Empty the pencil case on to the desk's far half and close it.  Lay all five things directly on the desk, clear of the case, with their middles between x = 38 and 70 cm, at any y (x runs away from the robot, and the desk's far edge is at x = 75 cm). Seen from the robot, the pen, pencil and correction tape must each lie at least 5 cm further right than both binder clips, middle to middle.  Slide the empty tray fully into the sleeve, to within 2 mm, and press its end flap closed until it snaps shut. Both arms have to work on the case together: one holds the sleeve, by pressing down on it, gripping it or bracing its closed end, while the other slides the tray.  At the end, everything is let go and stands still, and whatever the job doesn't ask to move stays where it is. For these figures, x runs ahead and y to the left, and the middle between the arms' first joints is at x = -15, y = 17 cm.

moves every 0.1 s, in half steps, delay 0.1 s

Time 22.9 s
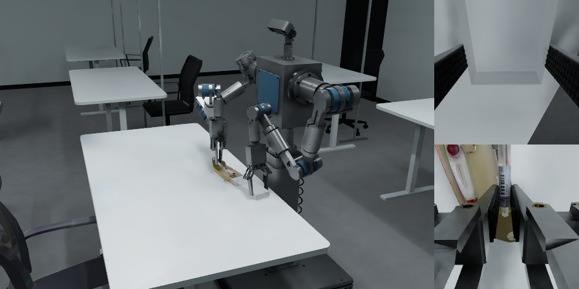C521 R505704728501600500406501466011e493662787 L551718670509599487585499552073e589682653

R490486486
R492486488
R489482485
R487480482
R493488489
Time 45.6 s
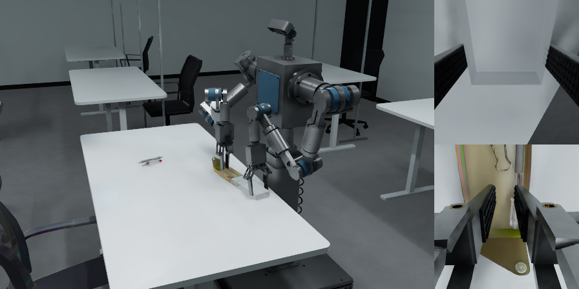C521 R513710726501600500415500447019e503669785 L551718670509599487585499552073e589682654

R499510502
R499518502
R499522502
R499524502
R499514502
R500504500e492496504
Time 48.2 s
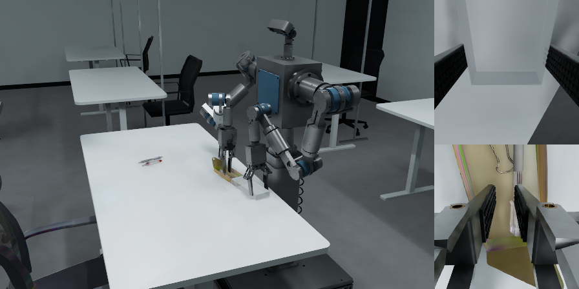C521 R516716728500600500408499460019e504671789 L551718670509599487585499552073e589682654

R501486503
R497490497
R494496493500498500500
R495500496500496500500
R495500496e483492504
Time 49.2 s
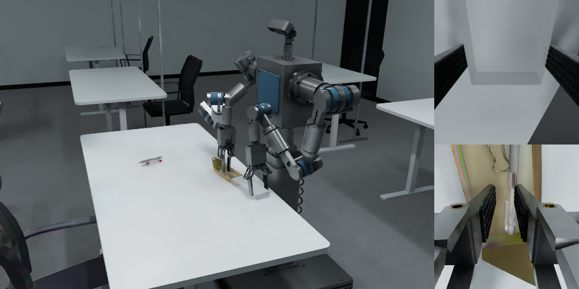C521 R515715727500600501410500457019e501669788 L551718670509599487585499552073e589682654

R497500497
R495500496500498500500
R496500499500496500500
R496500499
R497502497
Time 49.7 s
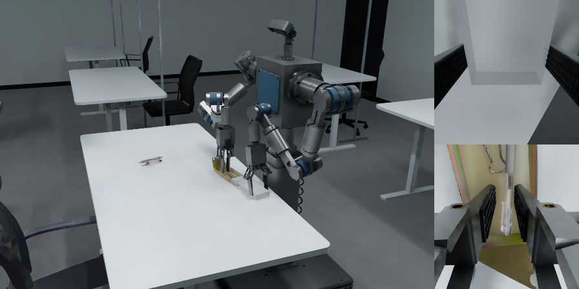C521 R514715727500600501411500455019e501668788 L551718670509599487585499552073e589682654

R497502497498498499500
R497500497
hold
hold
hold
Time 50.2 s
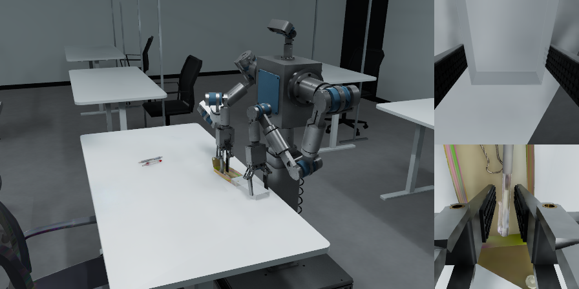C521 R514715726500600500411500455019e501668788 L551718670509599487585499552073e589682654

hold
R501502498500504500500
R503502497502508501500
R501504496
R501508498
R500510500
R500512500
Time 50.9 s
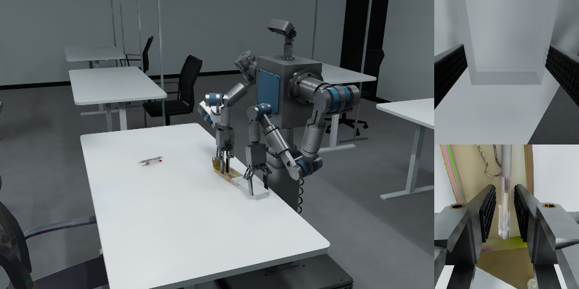C521 R514716725500600501410501457019e501669788 L551718670509599487585499552073e589682654

R500510500
R499508502
R500506500
R500506500
R500504500500502500481
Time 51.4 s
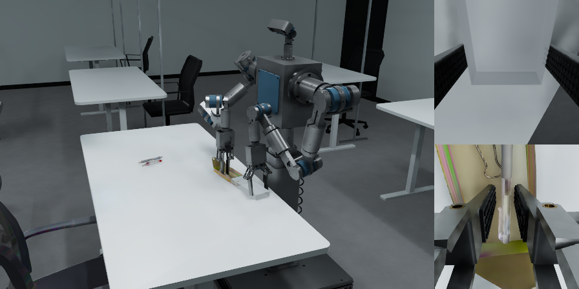C521 R514718726500600501410501457014e501669789 L551718670509599487585499552073e589682654

R500502500500502500481
R500500500500500500492
R500500500500500500492
R500500500500502500492
R499498497500510500492
R500496496500518500492
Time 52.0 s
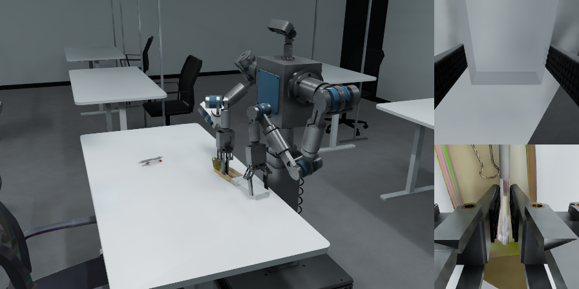C521 R514718725500600501408500460009e502669789 L551718670509599487585499552073e589682654

R499494497500512500492
R500492500
R500490500
R500490500
R498486499500502500492
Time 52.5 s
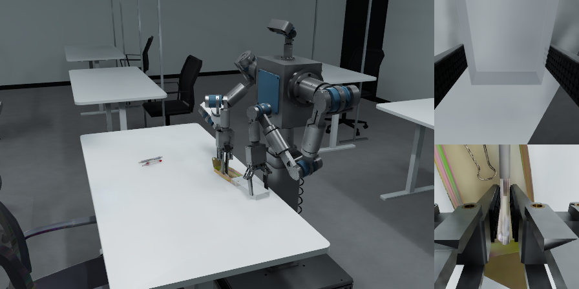C521 R513716725500600501406501466009e502669787 L551718670509599487585499552073e589682654

R501484498
R501478498
R500474500
R500480500
R495484492
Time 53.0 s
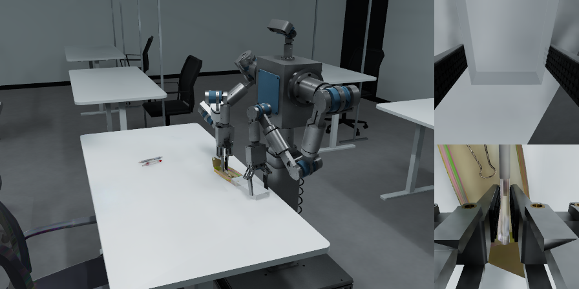C521 R513711725500600501406500466009e501667784 L551718670509599487585499552073e589682654

R490482486e483482487
R490486488e485484490
R490486486
R489482483
R487480482
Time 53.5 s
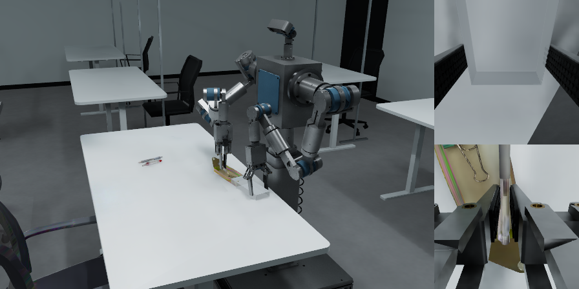C521 R511707721500600501406500466009e498664781 L551718670509599487585499552073e589682654

R487480482
R487480482
R487480482
R492486488
R492486488
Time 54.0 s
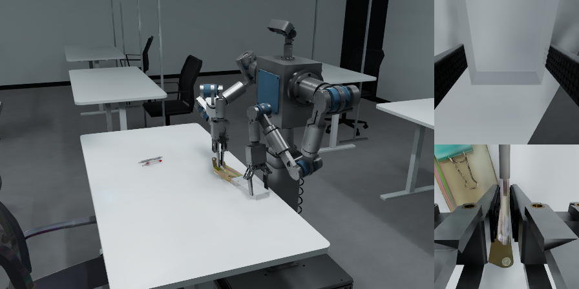C521 R507703717500600501406500466009e496659776 L551718670509599487585499552073e589682654

R489484485
R487482482
R493488489
R497496497
hold
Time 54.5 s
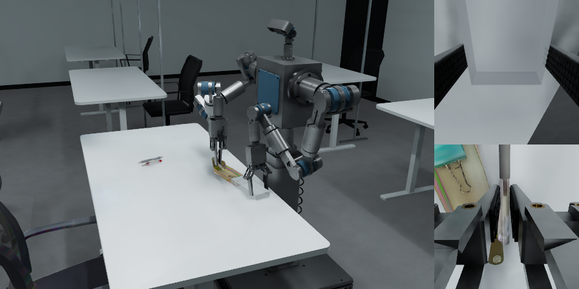C521 R505700715500600501406500466009e494656775 L551718670509599487585499552073e589682654

hold
R484502498498510499492e495500507
R435512501499532497492e483498522
R372524512500560496492e467492541
R315532531499584497492e457486558
R277538564501598498492e452482570
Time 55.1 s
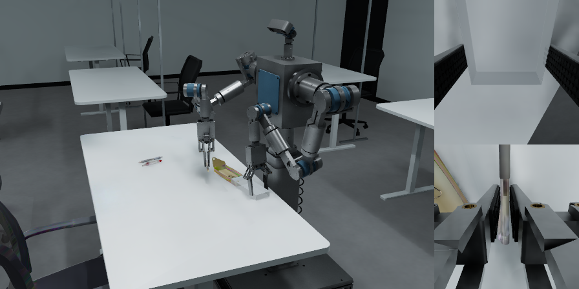C521 R481704717503600499400503506009e490655782 L551718670509599487585499552073e589682654

R263542601502602501492e454478577
R275542631501598503492e458478578
R309538644501584503492e467478571
R359528631504566501492e475480555
R421516586502540501492e485486533
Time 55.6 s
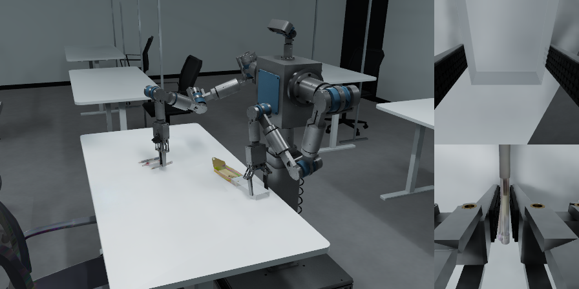C521 R427715751501600500439501579009e480650799 L551718670509599487585499552073e589682654

R470506534500514500492e494496515
R495500507
hold
hold
hold
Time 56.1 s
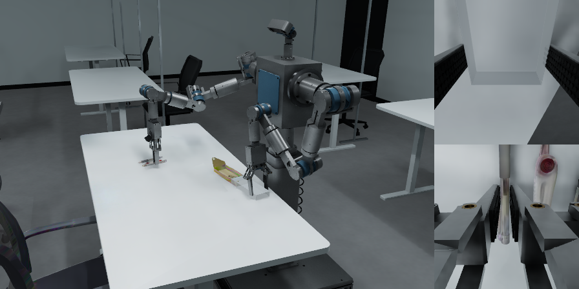C521 R425715753501600500442501581009e479649802 L551718670509599487585499552073e589682654

R500504500
R500506500
R500512500
R500516500
R500514500e511512487
R500510500e513512483
R501506498500502500524
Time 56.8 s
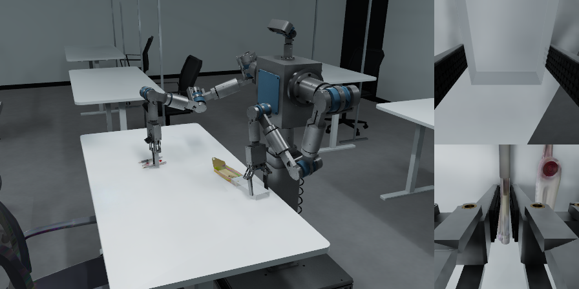C521 R424718753501600499442501581011e480651801 L551718670509599487585499552073e589682654

R500502500500500500524
R500500500500500500520
hold
hold
hold
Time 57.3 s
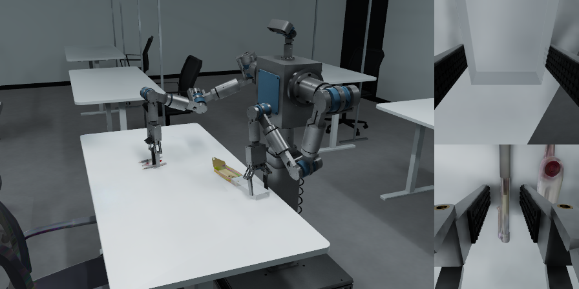C521 R424718753501600499442501581031e481651800 L551718670509599487585499552073e589682654

hold
R500488500
R500476500
R500472500
R500478500
R500478500
R500474500e502496484
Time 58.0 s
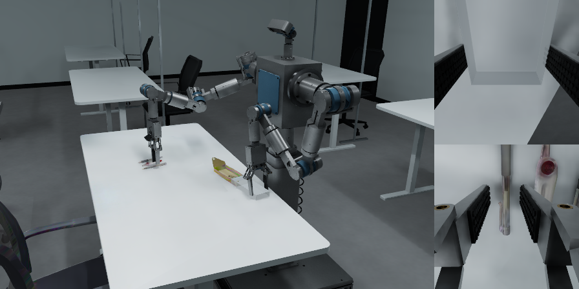C521 R424712753501600499442501581031e480649799 L551718670509599487585499552073e589682654

R500470500e503496482
R501470498
R500484500
R498496499
hold
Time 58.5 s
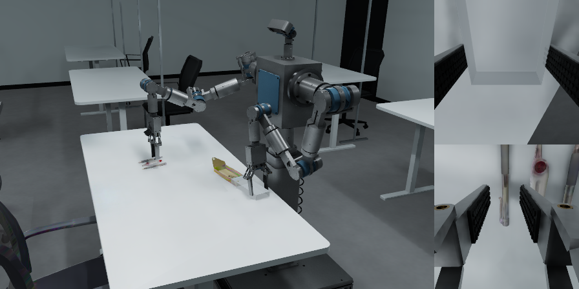C521 R424707753501600499442501582031e480649797 L551718670509599487585499552073e589682654

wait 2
R511500489502492501500e504504495
R541502458502474501500e512514485
R585506421501452503500e524526475
R631512395502430501500e537538465
R676516384503412499500e547542456
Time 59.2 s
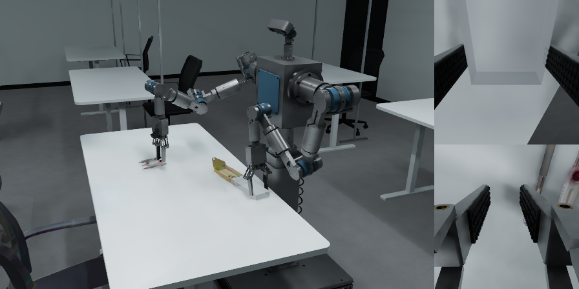C521 R440708738499600501418499558031e484653792 L551718670509599487585499552073e589682654

R713514388501402498500e554546452
R736512407501396498500e561546452
R742510435501394498500e562542455
R729504464501400498500e560536460
R697500488499414497500e553528467
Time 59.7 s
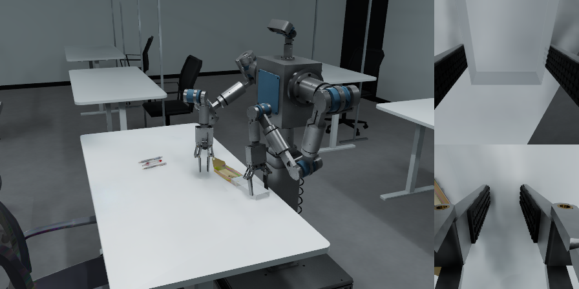C521 R500711717499600501406500467031e498663781 L551718670509599487585499552073e589682654

R649498502499434497500e543520478
R587498507501462498500e525512486
R533500504500486500500e511504493
R506500500
hold
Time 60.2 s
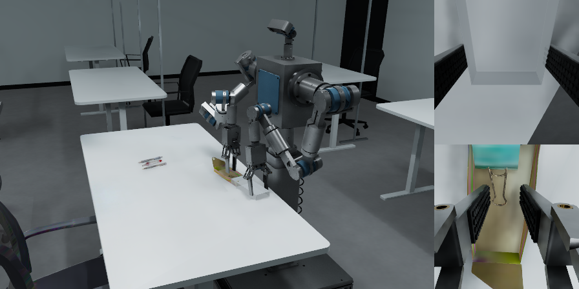C521 R521710717500600500421500439031e505667777 L551718670509599487585499552073e589682654

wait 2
R500504504
R499506508500498500500
R498514512500494500500
R497520514500492500500
R498524510
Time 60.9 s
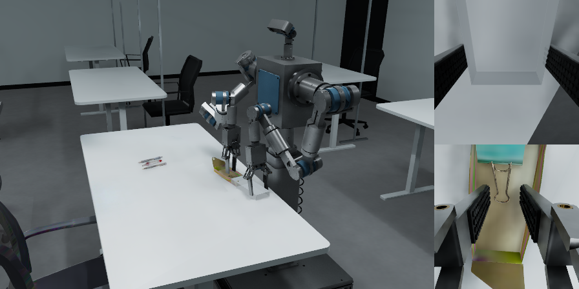C521 R521713720500600501423500436031e505668780 L551718670509599487585499552073e589682654

R500526504
R501522503
R499516502
R500512500
R500508500
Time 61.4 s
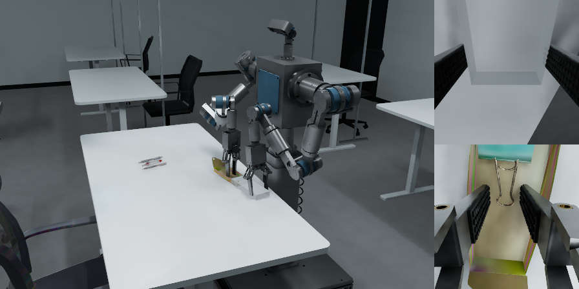C521 R521718720500600500424500435031e505669783 L551718670509599487585499552073e589682654

R500506500e492496504
R500506500e492496504
R498504499500500500495
R498500499500500500495
R500500500500500500494
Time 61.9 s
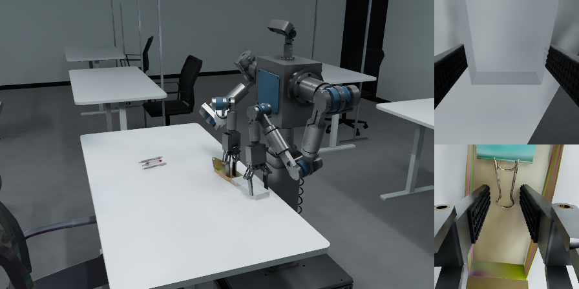C521 R521719720500600500424500435028e504669783 L551718670509599487585499552073e589682654

R500500500500500500494
R499502502500500500494
R500500500500500500494
R500500500500500500494
R500500500500500500494
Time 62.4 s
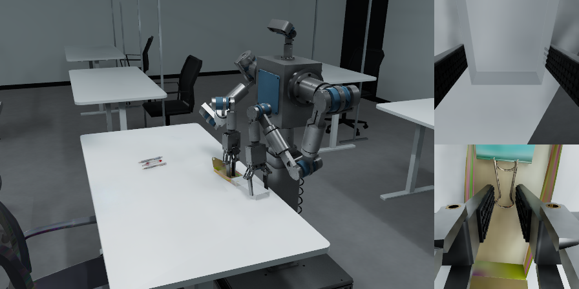C521 R521719720500600500424500435019e504669783 L551718670509599487585499552073e589682654

R500500500500500500494
R500500500500500500494
R500500500500500500494
R500502500500500500494
R500500500500500500495
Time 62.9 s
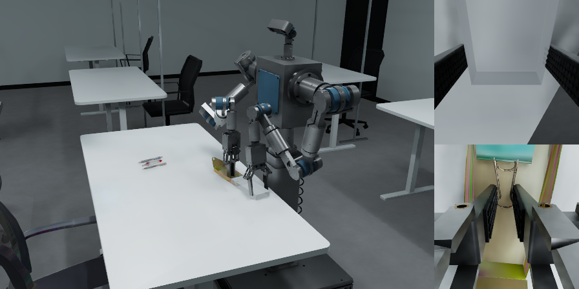C521 R521719720500600500424500435015e504669783 L551718670509599487585499552073e589682654

R500500500500500500507
R499498502
R500494500
R496494505
R494496511
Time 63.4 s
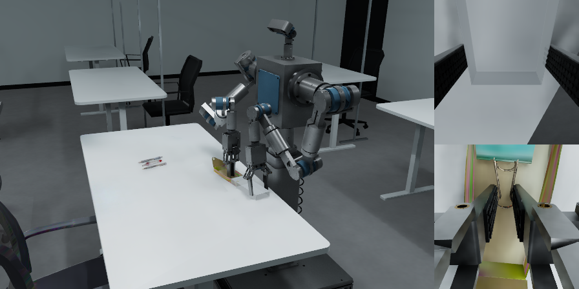C521 R521718720500600500424500435015e504669783 L551718670509599487585499552073e589682654

R495486509
R497476503
R500472500
R500476500
R499474502
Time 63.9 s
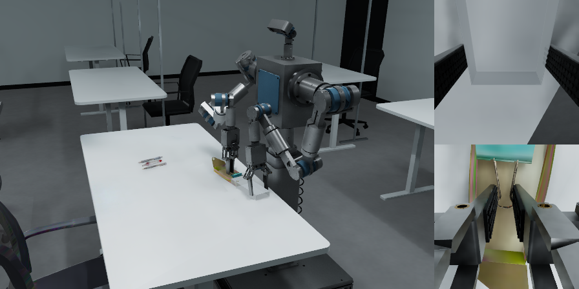C521 R520713722500600501424500436015e503668782 L551718670509599487585499552073e589682654

R499472502
R498472499
R498476499
R500486500
R500496500
